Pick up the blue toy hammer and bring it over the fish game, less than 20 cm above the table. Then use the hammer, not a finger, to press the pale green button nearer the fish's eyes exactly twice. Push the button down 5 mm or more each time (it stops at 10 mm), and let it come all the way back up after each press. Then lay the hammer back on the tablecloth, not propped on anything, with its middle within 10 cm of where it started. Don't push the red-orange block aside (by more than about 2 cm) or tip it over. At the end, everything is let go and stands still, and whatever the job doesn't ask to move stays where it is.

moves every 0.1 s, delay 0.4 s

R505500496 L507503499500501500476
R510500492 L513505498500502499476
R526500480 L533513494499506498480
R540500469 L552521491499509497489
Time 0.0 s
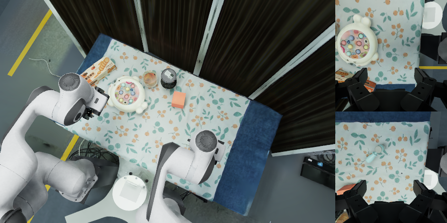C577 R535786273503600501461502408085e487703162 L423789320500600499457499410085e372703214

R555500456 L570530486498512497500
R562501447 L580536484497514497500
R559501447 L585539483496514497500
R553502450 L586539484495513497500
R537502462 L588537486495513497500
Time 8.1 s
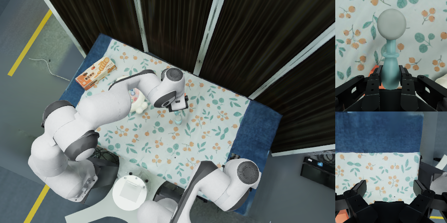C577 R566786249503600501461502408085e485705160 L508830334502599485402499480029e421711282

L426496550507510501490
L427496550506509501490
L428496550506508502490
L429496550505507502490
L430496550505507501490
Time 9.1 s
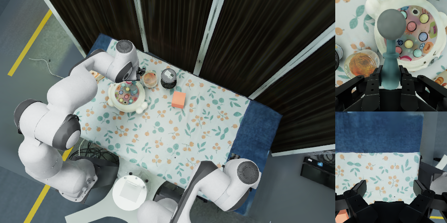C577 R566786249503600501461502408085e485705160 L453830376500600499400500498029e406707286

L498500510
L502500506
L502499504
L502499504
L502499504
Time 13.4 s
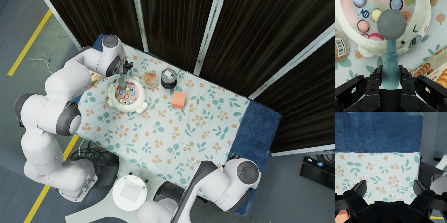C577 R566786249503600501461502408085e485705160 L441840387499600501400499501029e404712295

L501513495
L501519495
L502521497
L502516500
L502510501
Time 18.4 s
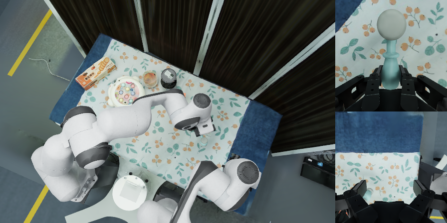C577 R566786249503600501461502408085e485705160 L546832297507598481405500468029e437720278

L507525504
L508511503
L507501502
L506498502
L504498501
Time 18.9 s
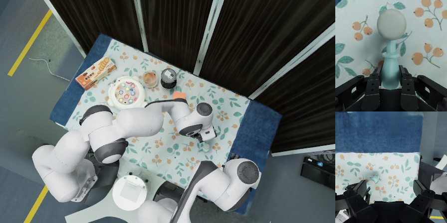C577 R566786249503600501461502408085e485705160 L549856295506597478406498465029e447732282

L503498502
L503498502
L503498502
L503498502
L502498501
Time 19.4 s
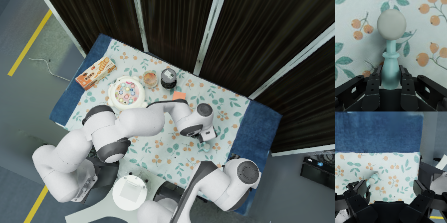C577 R566786249503600501461502408085e485705160 L550857295507597478406499466029e448734282

L501498501
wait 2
L500499500500500500533
L500499500500500500533
L499498500500500500533
L499498499500500500524
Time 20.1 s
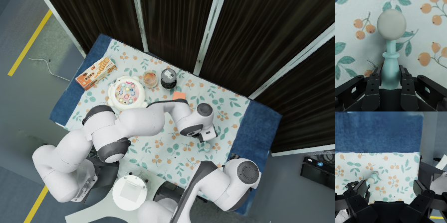C577 R566786249503600501461502408085e485705160 L550857296508597479406500465029e448734282

L499493499500500500515
L499487499500500500505
L499468499
L498451498
L496437497
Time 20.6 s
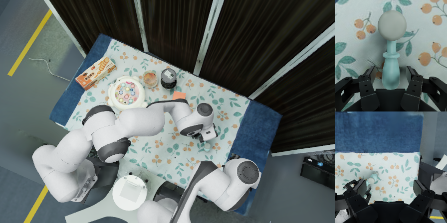C577 R566786249503600501461502408085e485705160 L551857296508597479406500465061e448734282

L493429496
L491440495498499502500
L490455494497498502500
L489475494496498502500
L490490493496498503500
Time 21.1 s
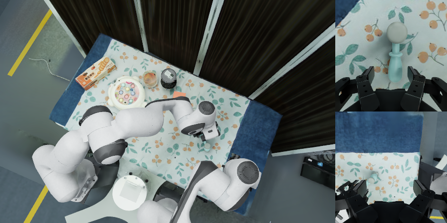C577 R566786249503600501461502408085e485705160 L553843297509598481406503467061e445729280

L490498493496498503500
L491499493496498502500
L492499493496498502500
L492498494496498502500
L493498495497498501500
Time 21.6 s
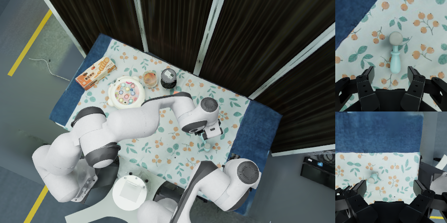C577 R566786249503600501461502408085e485705160 L552832297509598482405502468061e442723278

L495498497
L496498498
L497497498
L498497499
L499497499
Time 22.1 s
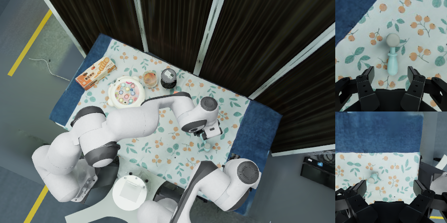C577 R566786249503600501461502408085e485705160 L551832296508597478406500467061e441723278

hold
hold
hold
L501502501
L501502501
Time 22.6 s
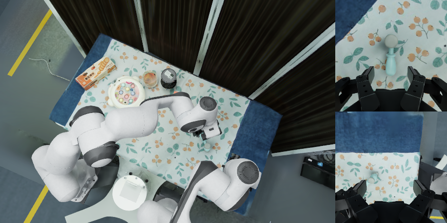C577 R566786249503600501461502408085e485705160 L550832295508597478406500466061e440723278

L501501501
L502501501
L502501501
L502501501
L502501501
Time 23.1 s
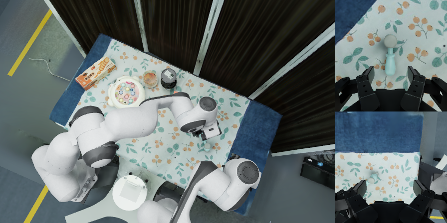C577 R566786249503600501461502408085e485705160 L550832295508597478406500466061e440722278

L502501501
L502501501
L502501501
L501501501
hold
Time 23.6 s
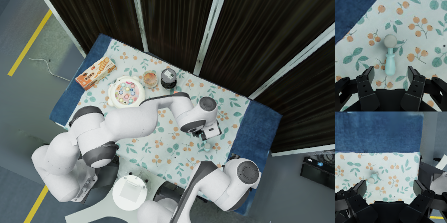C577 R566786249503600501461502408085e485705160 L550832295508597478406500466061e440722278

hold
hold
hold
hold
hold
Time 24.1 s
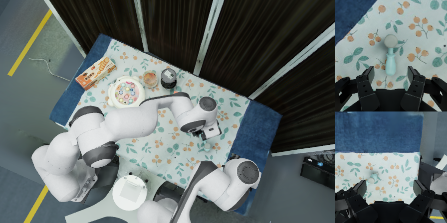C577 R566786249503600501461502408085e485705160 L550832295508597478406500466061e440722278

done
